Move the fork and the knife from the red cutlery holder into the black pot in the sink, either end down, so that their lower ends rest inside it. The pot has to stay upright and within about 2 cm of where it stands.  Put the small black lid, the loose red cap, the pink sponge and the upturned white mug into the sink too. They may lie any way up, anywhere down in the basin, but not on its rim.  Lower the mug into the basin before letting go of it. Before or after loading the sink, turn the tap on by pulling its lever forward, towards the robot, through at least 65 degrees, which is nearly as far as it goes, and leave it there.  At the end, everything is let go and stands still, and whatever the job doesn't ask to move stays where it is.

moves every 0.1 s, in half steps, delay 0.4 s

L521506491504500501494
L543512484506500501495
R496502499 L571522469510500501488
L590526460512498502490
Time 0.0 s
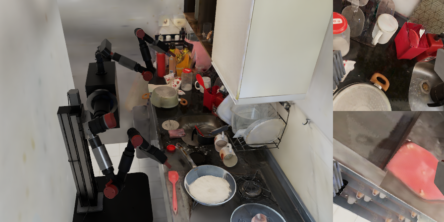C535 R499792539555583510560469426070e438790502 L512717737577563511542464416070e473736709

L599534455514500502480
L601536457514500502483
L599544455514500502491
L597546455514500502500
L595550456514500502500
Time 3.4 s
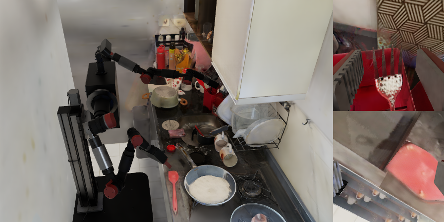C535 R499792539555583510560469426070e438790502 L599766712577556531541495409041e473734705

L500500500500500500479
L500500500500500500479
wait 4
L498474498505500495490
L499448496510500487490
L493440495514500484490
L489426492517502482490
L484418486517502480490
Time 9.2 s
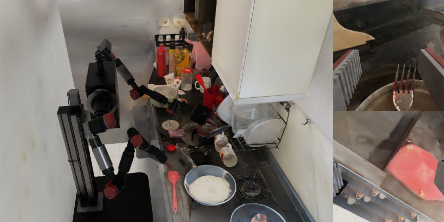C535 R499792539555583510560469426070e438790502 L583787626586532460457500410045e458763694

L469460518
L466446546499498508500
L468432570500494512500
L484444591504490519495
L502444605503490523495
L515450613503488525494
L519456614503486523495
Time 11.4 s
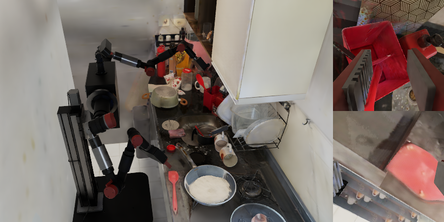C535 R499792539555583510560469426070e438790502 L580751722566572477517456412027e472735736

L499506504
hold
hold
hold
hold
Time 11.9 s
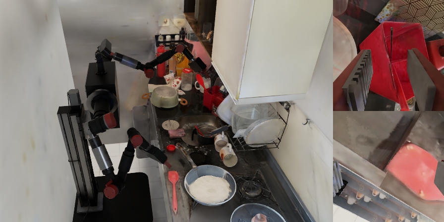C535 R499792539555583510560469426070e438790502 L578759732566571475529445421027e469742741

L513514494
L526526489
L530530488
L530534484
L530526486
L526524489
L515512494500500500473
L503502496500500500473
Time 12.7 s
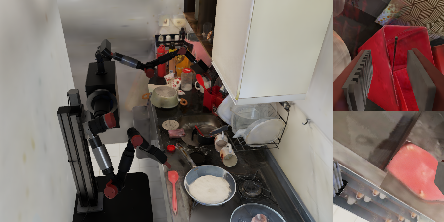C535 R499792539555583510560469426070e438790502 L582763732566571475529445422027e470741740

L500498500500500500483
L500500500500500500495
hold
hold
hold
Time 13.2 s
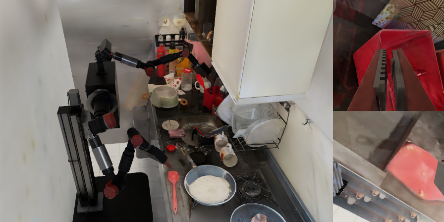C535 R499792539555583510560469426070e438790502 L588768729567570475529445422003e471737738

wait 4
L501480506504500499499
L502460512508500497499
L503450510512502498499
L501444506516500498499
L500440498521500495499
L497444490525500493499
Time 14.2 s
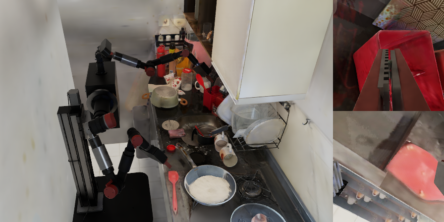C535 R499792539555583510560469426070e438790502 L587766730567571476529447421002e472736738

L495434479527498492499
L492424471528498490499
L489420460530496488499
L490420454530496488499
L490420442530498488499
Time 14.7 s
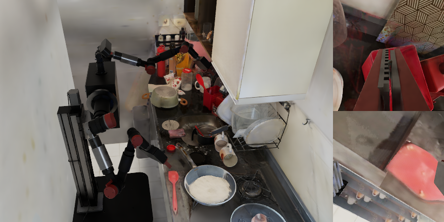C535 R499792539555583510560469426070e438790502 L587750730570571490527462412001e473731736

L489418434532498486499
L487458416519508494499e504488438
L485494399506518503499e501498436
L481514384499522506499
L479526374497524506499
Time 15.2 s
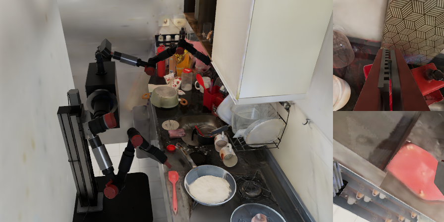C535 R499792539555583510560469426070e438790502 L585729718577563512526485405001e475727727

L475530371500526502499
L471532373500524498499
L467534374501522496499e482552439
L466536378501522494499e478552437
L474544375498524498499
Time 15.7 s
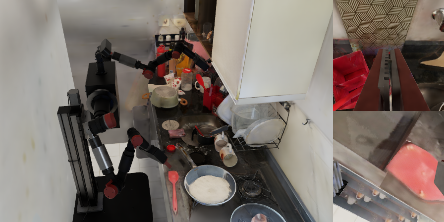C535 R499792539555583510560469426070e438790502 L580728689578563501510490401001e475728712

L483546375498526502499
L496544393495526507499
L507546402494526513499
L511536431494520513499
L513522451494514511499
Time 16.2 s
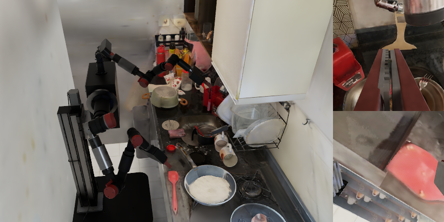C535 R499792539555583510560469426070e438790502 L573736658579560486490491401001e471738700

L509508477497506506499
L501502496
hold
hold
hold
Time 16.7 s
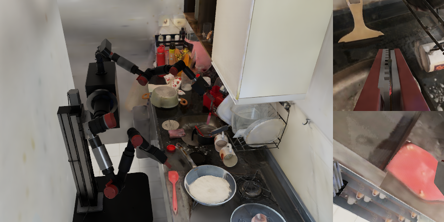C535 R499792539555583510560469426070e438790502 L575748636567567468471484406001e471731693

hold
L500524498
L502546498
L502574500
L502588500
L502596500
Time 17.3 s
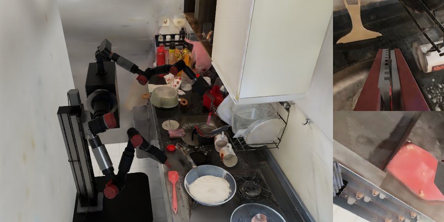C535 R499792539555583510560469426070e438790502 L575748635567566467470484406001e470731693

L500596500
L502584502
L502576502
L500556498
L500540500e500510512
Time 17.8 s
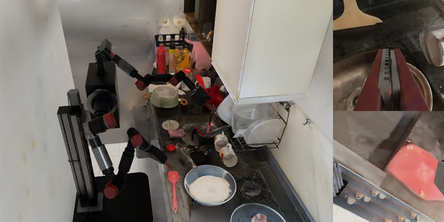C535 R499792539555583510560469426070e438790502 L575768634567566467470484406001e468742693

L500534500e502508514
L500532502
L500518500500500502540
L500506500500500502540
L500500500500500500535
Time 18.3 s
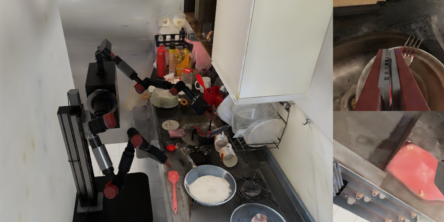C535 R499792539555583510560469426070e438790502 L575783634567566467470484406001e466749695

L500500500500500500523
L500500500500500500511
hold
hold
hold
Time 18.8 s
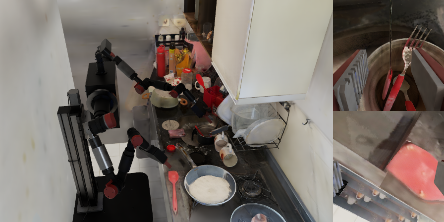C535 R499792539555583510560469426070e438790502 L575788634566567467470483406039e466750696

hold
hold
hold
hold
L489476507
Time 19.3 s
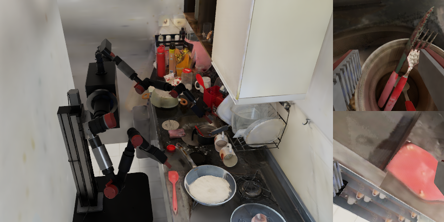C535 R499792539555583510560469426070e438790502 L575788634566567467470483406045e466750696

L478454511
L463438537
L452428560500496498500
L452452586504492499509
L452470604504492501509
L457484611504492501500
L460494614506490499500
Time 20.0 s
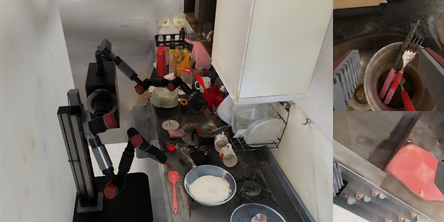C535 R499792539555583510560469426070e438790502 L569775639567566467470483406045e465754701

L462496616506490499500
L464498618506490501500
L468498621506488503500
L469498621505488505500e484518546
L475498622505490505500e486510545
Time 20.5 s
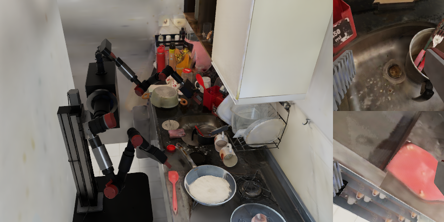C535 R499792539555583510560469426070e438790502 L557768667570567475478488403054e461765715

L480498620505490505500
L486498621507488509500
L491500624507488511500
L498498621507488511500
L501498623507488511500
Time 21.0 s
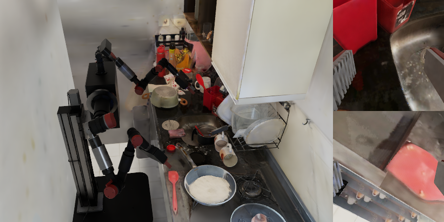C535 R499792539555583510560469426070e438790502 L550768700570570486488492401054e457769730

L506498608507490509500
L511500596505492507500e504476529
L517502569503496505500e504482517
L518502545
L511500522
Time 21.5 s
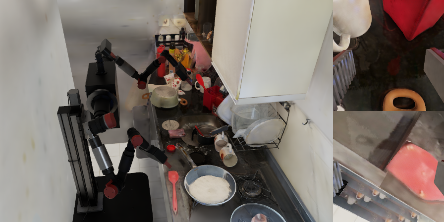C535 R499792539555583510560469426070e438790502 L548768732563577498499498400054e457765744

L503498505
L500500500
hold
hold
L512516502500498500500
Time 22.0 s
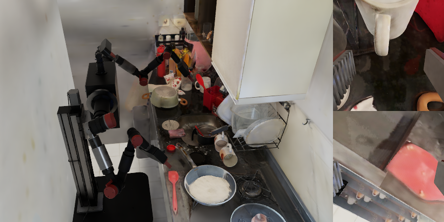C535 R499792539555583510560469426070e438790502 L551769746561579501502500400054e458761748

L522532503
L526538502
L528540502500498500500
L526536502
L522532501
L512518502500498500460
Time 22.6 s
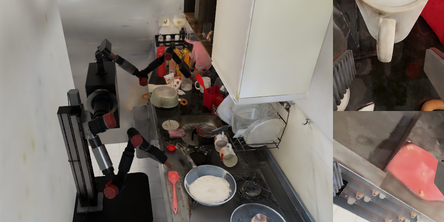C535 R499792539555583510560469426070e438790502 L554771747561579502503500400054e458761748

L502506500500498500460
L500502498500500500460
L500500500500500500468
L500500500500500500480
L500500500500500500491
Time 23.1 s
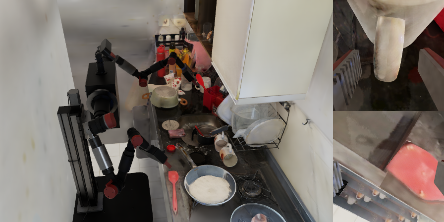C535 R499792539555583510560469426070e438790502 L560780747561579503504500400038e457762747

L500500500500500500491
L500500500500500500491
hold
hold
hold
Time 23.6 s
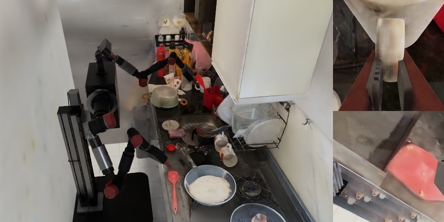C535 R499792539555583510560469426070e438790502 L560780747561579503505500400010e458761747

hold
L500472500
L500444500
L502418500
L502400500
L502396498
L502400498
L523410481494500499491
L541418463490500499491
L548430430486504498491
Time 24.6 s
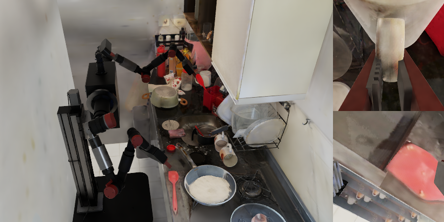C535 R499792539555583510560469426070e438790502 L559763747560580503504501400010e463751747

L551442408484506498491
L521472390488510500491e520470438
L490498384494514503491e510508439
L463522384499518504491
L448538392503520505491
